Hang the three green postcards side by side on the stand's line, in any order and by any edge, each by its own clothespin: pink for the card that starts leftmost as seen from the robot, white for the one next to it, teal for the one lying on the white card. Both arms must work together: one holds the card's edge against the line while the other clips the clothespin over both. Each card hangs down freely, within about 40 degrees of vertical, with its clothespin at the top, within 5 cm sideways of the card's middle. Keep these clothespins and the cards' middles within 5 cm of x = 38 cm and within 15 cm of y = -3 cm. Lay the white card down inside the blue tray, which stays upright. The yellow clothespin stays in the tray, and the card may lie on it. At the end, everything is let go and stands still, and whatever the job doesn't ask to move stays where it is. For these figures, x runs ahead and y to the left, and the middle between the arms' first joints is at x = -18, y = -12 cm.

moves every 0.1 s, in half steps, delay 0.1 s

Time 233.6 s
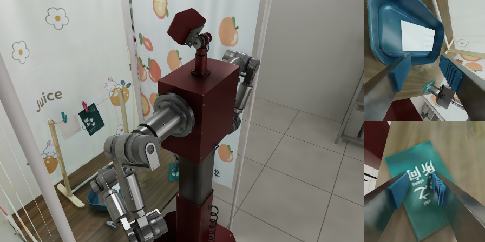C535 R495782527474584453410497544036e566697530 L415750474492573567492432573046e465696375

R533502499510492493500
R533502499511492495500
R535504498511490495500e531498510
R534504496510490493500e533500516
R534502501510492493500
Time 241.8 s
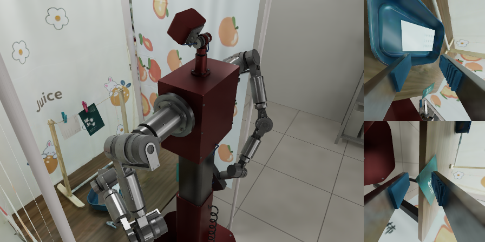C535 R514782511427558536448419526036e590679502 L415750474492574567492432573046e465696375

R475514510500498500500
R476514511e487518521
R481512508e490518521
R492508506500498500477
R498502501500498500477
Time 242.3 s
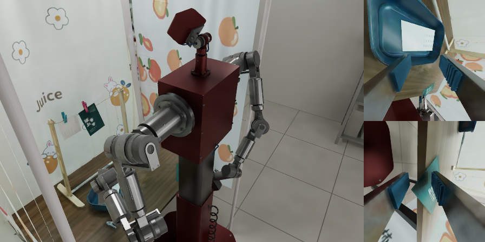C535 R509786513427559535448419526023e587683505 L415750474492574567492432573046e465696375

R501500502502500499491
R502500499500500500495
R500500500500500500495
R500500500500500500495
R501496497
R500490500
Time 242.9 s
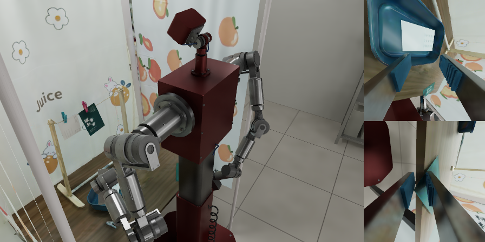C535 R508785513427558535448419525018e588682505 L415750474492574567492432573046e465696375

R500480500499500498490
R500470500
R498460501500502500493
R495452503e542476498
R490444507e544472497
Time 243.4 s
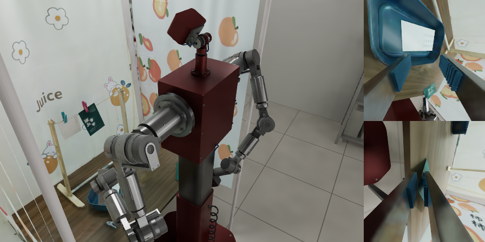C535 R507776514427558536447419525007e594677501 L415750474492574567492432573046e465696375

R484438508
R482434510497500499494
R480432509497500499495
R489460505e515478490
R500490500e507500507
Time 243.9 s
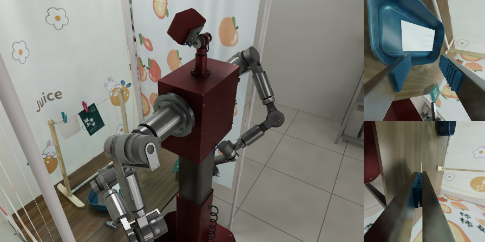C535 R502760516427559535447419527001e601669497 L415750474492574567492432573046e465696375

hold
hold
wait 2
R495500503e499504503
R481496508497500507499e495510506
R461492514492500513499e491516511
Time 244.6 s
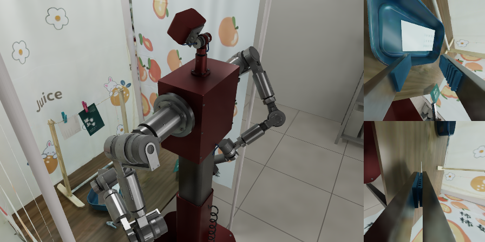C535 R501761516427558535449419528001e601670498 L415750474492574567492432573046e465696375

R443488522485500517499e486524515
R427480531481500522499e482532520
R411470536479500526499e476538526
R402460540476498529499e470542530
R396450542473494531499e466544535
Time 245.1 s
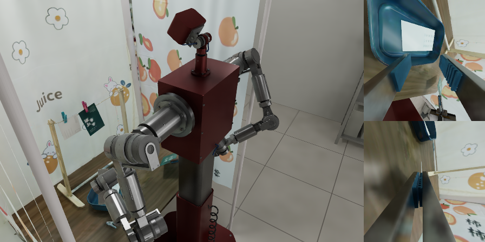C535 R481754524415547524466416543001e596678504 L415750474492574567492432573046e465696375

R392438544470492530499e462546540
R393426546469490529499e457546544
R395412545467488530499e452544547
R401404543468484527499e449544557
R413398540468480524499e445540557
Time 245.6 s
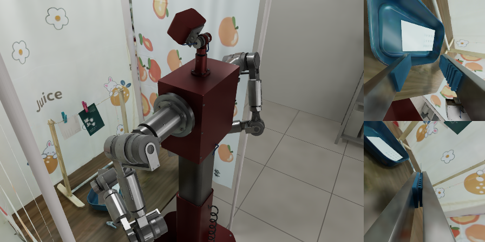C535 R453734535404526504483427566001e584689516 L415750474492574567492432573046e465696375

R424392537470478520499e441534555
R434388535471478515499e439528556
R447388532473478511499e438524559
R460392527476478507499e438518559
R474398525481478504499e439512556
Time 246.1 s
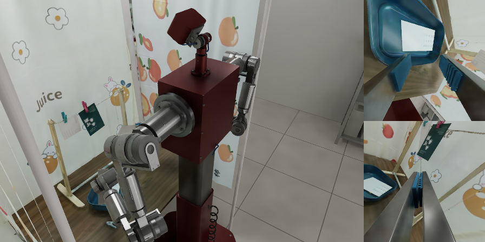C535 R437705544403511478476446580001e569696530 L415750474492574567492432573046e465696375

R483406521483478500499e441508552
R491414518486480497499e443502551
R498422518488484496499e449498547
R502432518489488495499e453496542
R506444515493490493499e460494537
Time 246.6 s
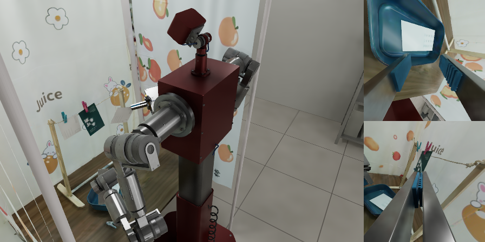C535 R436683548408509461461458582001e555697543 L415750474492574567492432573046e465696375

R508456512494490492499e464494532
R508466512495492493499e472494526
R506474508498496497499e481496518
R503486505e491498508
R501496502e497498502
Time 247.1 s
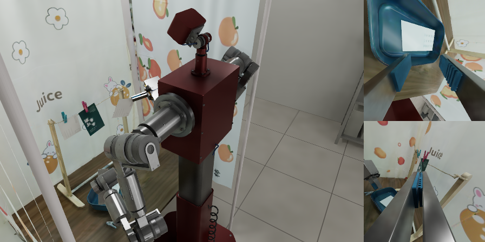C535 R437675551411512456455463581001e548696549 L415750474492574567492432573046e465696375

hold
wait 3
R492500498501498497499e487496506
R471504493504492492499e460488520
R447508490509486484499e429472534
R431504487513482479499e402456545
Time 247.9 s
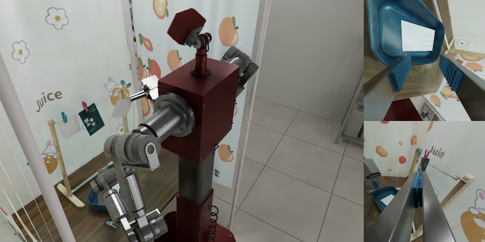C535 R432676550415519452448464577001e540692553 L415750474492574567492432573046e465696375

R424496489519480478499e390438548
R429488492524482474499e390422548
R441482499525484473499e398412543
R457478505524488474499e416412533
R472478509520492479499e438426523
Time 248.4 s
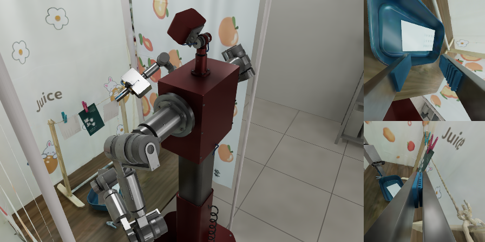C535 R415674549431548446428465561001e516676564 L415750474492574567492432573046e465696375

R486484507514496488499e465454512
R495492503505500497499e488482503
hold
hold
hold
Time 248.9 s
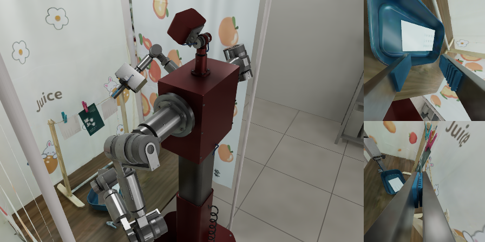C535 R413672550434555448426466557001e509666567 L415750474492574567492432573046e465696375

hold
R491498504504500495499e490484507
R477492516514506488499e476458514
R474488522517508489499e476454514
R487492513509504496499e488476508
R498498504
hold
